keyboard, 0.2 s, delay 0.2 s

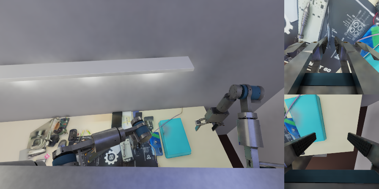R 389 766 356, 1 100 -1, 100 -1 0, 92. L -16 928 300, 0 100 -1, 81 1 58, 22. Base. Camera 958, 1 77 64, 100 -2 0

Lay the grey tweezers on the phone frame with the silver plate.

L> z2
